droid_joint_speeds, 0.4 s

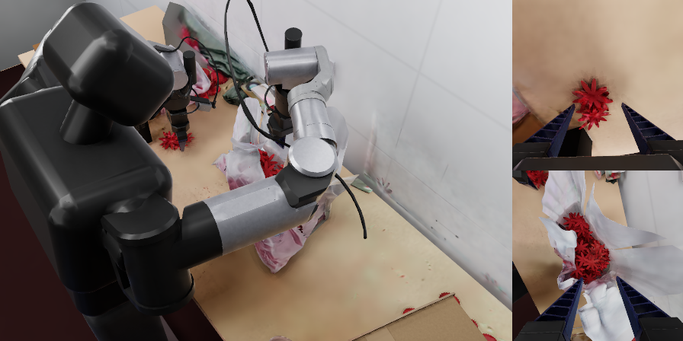R joints -94 -31 59 -71 -80 86 -106, 480 5 270, 18 22 -96, 96 -26 12, 64. L joints -49 69 -67 -74 84 61 90, 360 406 25, 1 0 -100, -31 -95 0, 92. Camera -114 -619 1141, 40 52 -75, 80 -61 0

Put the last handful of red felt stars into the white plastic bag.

[0.00, 0.00, 0.00, 0.00, 0.00, 0.00, 0.00, 0.38, 0.01, -0.05, -0.01, 0.07, -0.01, -0.03, 0.02, 0.11]
